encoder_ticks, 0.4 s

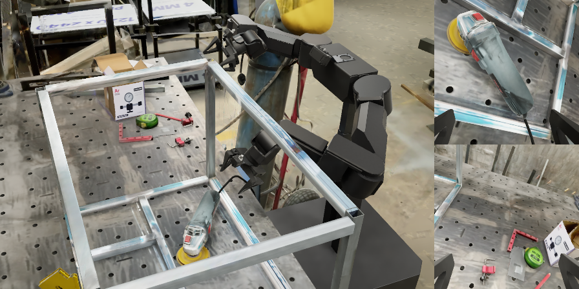R joints -92 55 83 -138 -36 -65 80, 425 -225 366, 95 -1 -33, 9 -95 29, 99. L joints 74 -52 -62 103 104 68 -45, 540 295 211, 61 -13 -78, 32 -86 40, 89. Camera 996 1425 1175, -28 -78 -56, -94 34 0
997,2676,2988,479,1635,1309,2964,99,2887,1458,1346,3220,3232,2823,1534,89

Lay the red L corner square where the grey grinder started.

997,2676,2988,479,1635,1309,2964,99,2897,1440,1337,3245,3232,2808,1515,90
